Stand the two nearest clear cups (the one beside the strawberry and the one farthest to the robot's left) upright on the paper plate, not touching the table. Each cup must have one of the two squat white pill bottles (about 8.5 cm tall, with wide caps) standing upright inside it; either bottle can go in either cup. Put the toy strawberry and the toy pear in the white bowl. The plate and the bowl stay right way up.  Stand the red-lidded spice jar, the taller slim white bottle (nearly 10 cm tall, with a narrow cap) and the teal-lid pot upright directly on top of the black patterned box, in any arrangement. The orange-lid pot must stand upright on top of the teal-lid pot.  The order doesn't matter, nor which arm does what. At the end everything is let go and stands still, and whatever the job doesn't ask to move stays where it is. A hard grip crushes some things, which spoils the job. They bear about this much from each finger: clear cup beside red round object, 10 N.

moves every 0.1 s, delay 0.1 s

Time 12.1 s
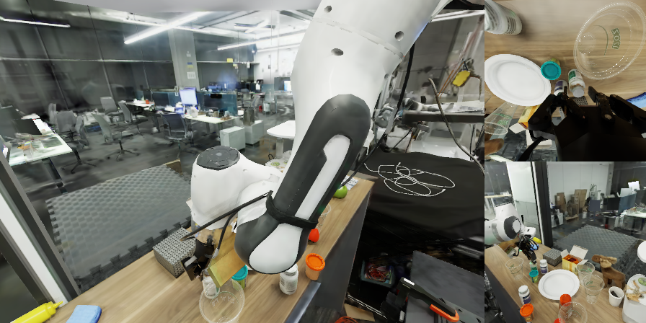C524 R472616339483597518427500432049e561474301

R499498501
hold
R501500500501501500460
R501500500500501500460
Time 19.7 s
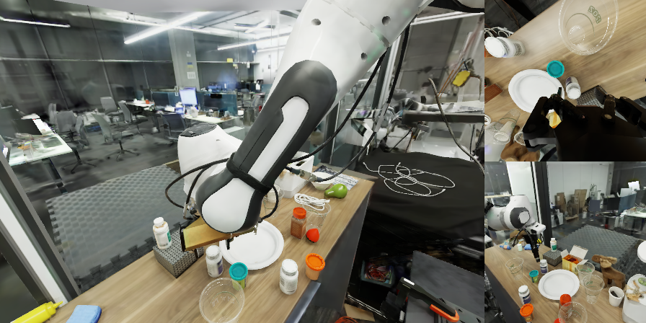C524 R477612346497599510404500472073e562473303

R538501491501515501500
R533500493501514501500
R532501494501513501500
R529499495501511501500
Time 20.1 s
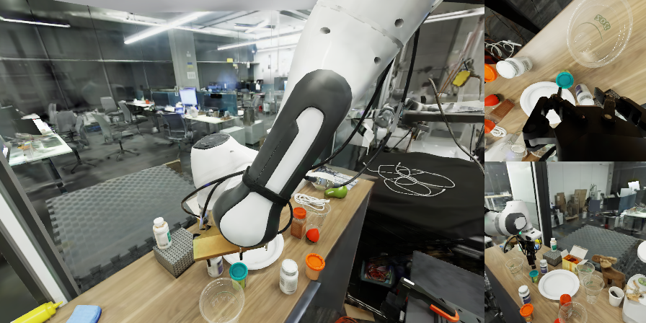C524 R484616344499600509402501483073e563473302

R524499497501510501500
R519498499501509502500
R516498500501508502500
R515500500502507502500
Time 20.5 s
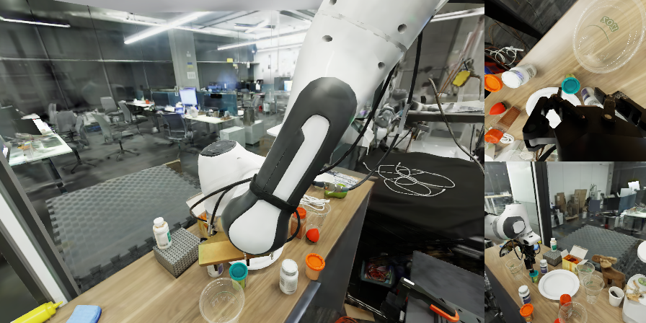C524 R487618343500600508401501488073e562473302

R514501501502507502500
R513503501502507501500
R512503501501506501500
R511500501501505501500
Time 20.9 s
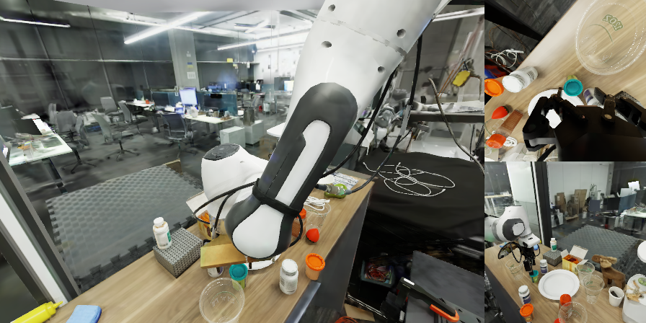C524 R489621342501600508400502491073e562473302

R509497502502505502500
R508495503502504502500
R508494503502504502500
R508493503502504502500
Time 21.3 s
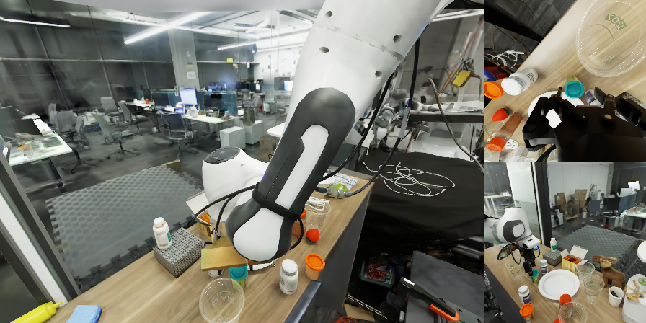C524 R489621342501600508400502492073e561474302

R508493503502504502500
R508494501502503501500
R508493499
R506493498
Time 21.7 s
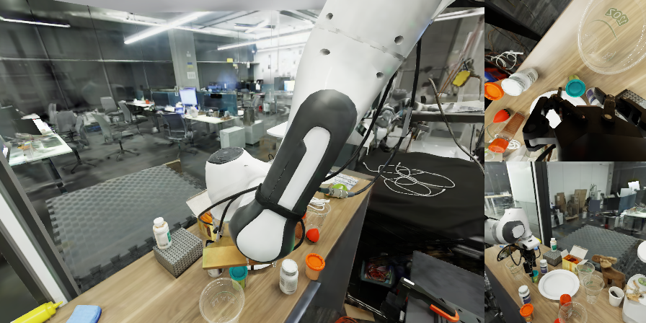C524 R490621343500600509400501495073e562473301

R504493498
R502495500
R501498501
hold
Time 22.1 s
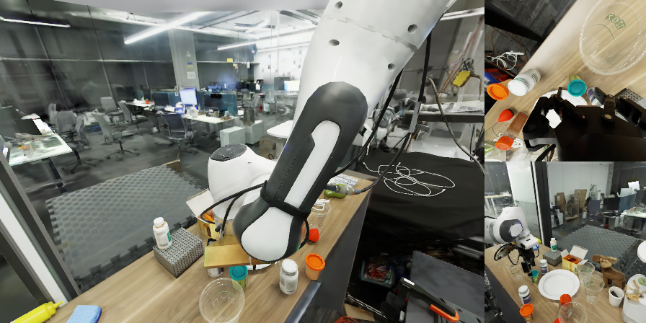C524 R491619342500600510400500496073e563472300

R500503502
R499503501
R499503501
R499503501
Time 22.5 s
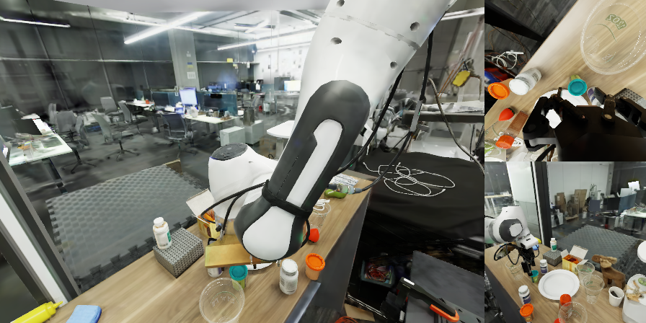C524 R491619342500599510400500495073e563471300

R499503501
R499503501
R499503501
R499502501
R498501501
